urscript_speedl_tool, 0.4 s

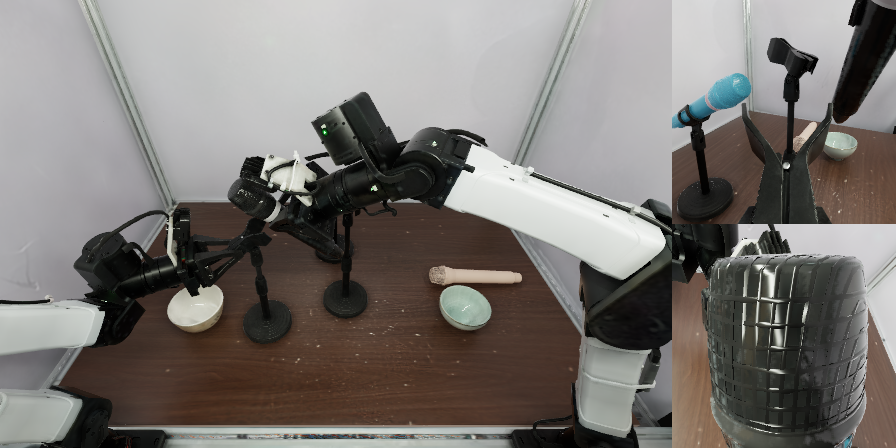R -87 302 393, -78 56 29, 11 -35 93, 33. L -186 403 423, 93 -9 37, 36 -2 -93, 28. Camera 645, 0 63 78, 100 0 0

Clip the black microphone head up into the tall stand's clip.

speedl(in_tool([0.009, 0.027, 0.043, -0.08, 0.03, 0.04]), a=5) # right
rq_move(255) # right
speedl(in_tool([0.000, 0.000, 0.000, 0.00, 0.00, 0.00]), a=5) # left
rq_move(255) # left
